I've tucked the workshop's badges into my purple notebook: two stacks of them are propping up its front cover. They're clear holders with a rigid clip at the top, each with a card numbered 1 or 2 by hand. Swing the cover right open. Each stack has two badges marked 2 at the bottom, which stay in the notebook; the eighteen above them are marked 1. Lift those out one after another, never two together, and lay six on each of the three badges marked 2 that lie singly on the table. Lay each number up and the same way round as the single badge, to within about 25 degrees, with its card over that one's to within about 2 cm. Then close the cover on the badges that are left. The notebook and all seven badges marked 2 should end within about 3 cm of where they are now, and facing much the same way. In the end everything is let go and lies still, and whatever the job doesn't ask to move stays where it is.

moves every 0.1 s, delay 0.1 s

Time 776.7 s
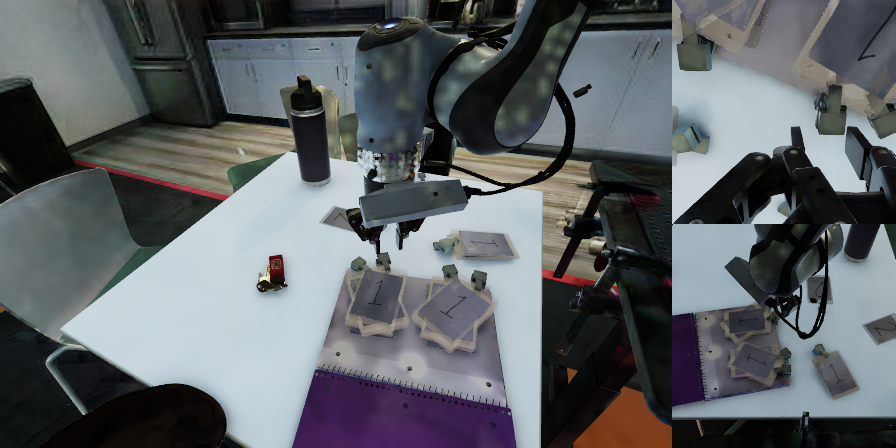C538 R517605363504599510401505485036e589451358

R494515498
R494513498
R495513498
R495512498
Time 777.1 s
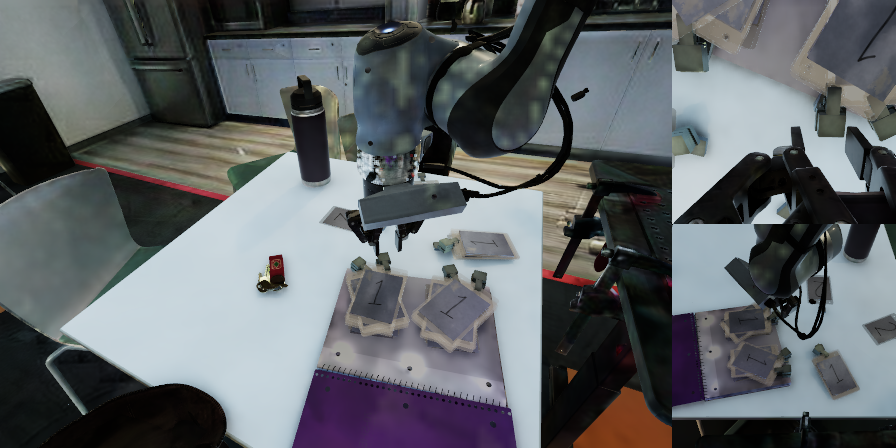C538 R517606363504599509401505485036e588452358

R495512498
R495511498
R496509499
R497505500
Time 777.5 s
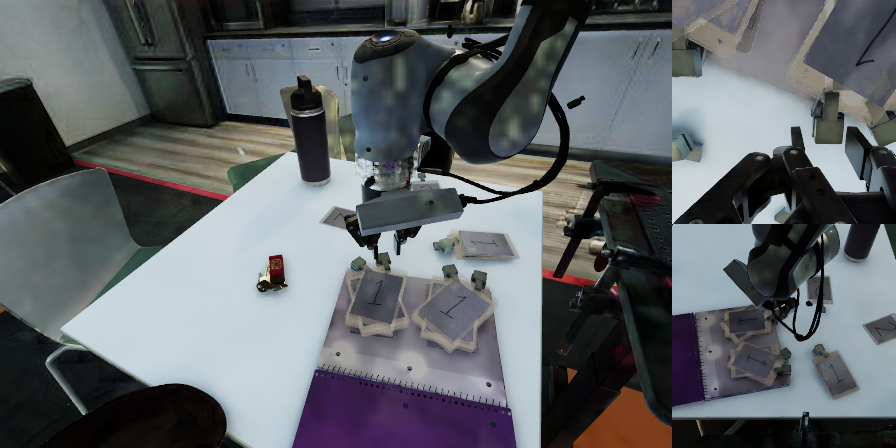C538 R516609362504599509401505486036e587454358

R499501501
hold
R501497501
R501497500
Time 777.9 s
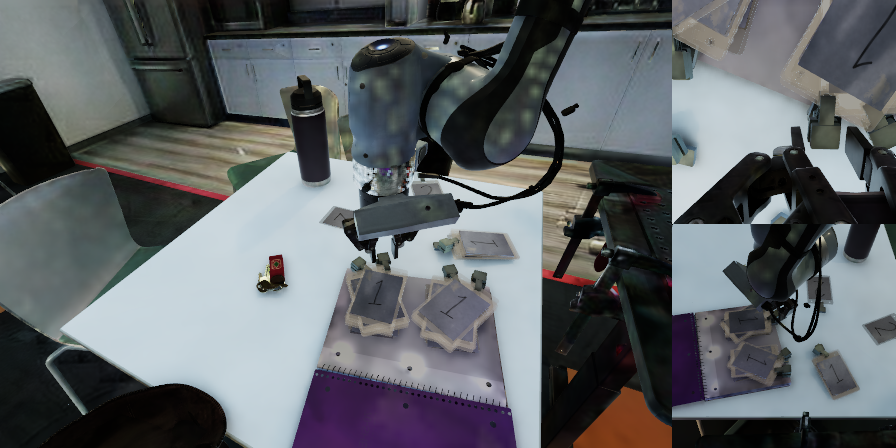C538 R515610362504599510401505486036e586455358

R501497500
R501497500
R501497500
R501497500
R501498500
R502498500
R502498500
R502498500
R502499499
R503499499
R503500499
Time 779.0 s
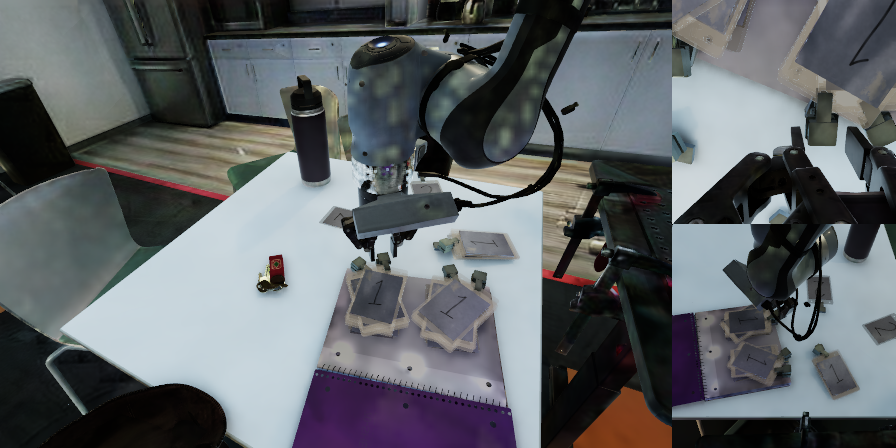C538 R515609363503599510401505486036e586455358

R503500499
hold
hold
hold
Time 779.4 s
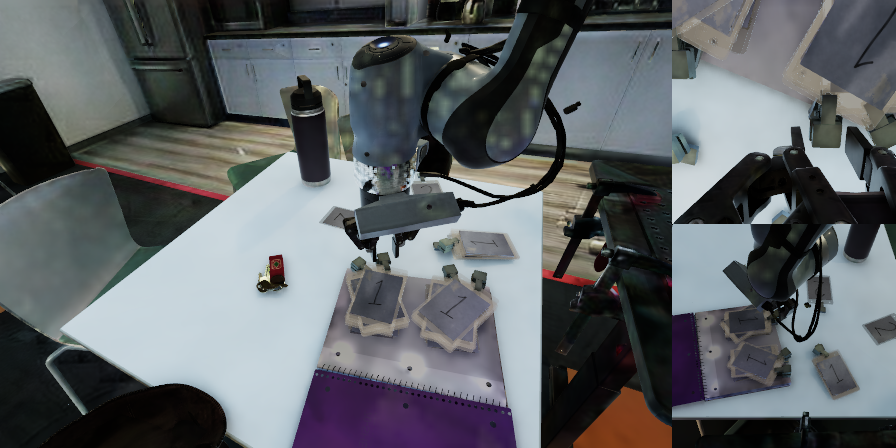C538 R516609362504599510401505485036e586454358

hold
hold
R499500500500501500464
R499500500500502500464
R499500500500501500468
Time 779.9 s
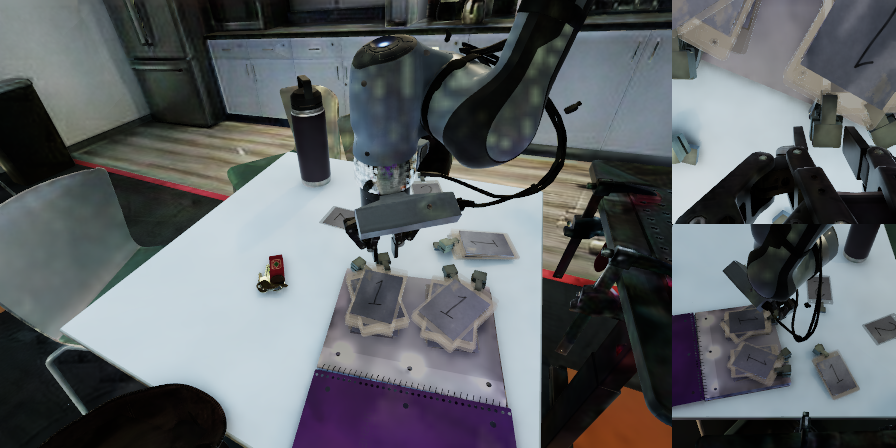C538 R516609362504599510401505486022e586454358

R499500500500500499478
R499500500500499499480
R499500500500499499480
R499497500500499499480
R499493500
R500486501
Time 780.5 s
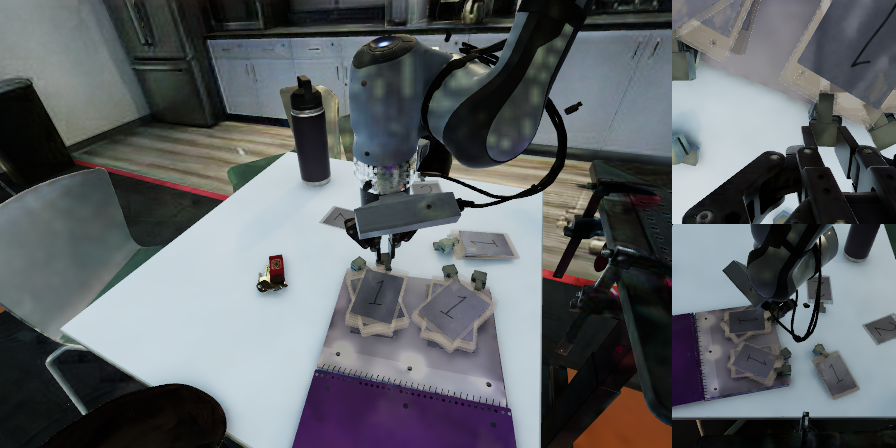C538 R516609362504599510401505486021e586454358

R501480501500498499490
R506473502500491499490
R512469503499483499490
R521473506500470498490
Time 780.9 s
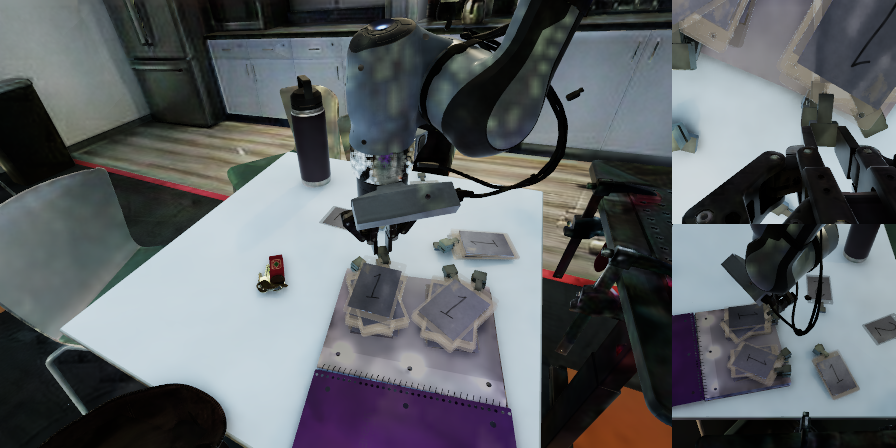C538 R514604362503599510402504483021e589451358

R528478509500459498490
R535486511501447499490
R537492511500439500490
R540496511499435500490
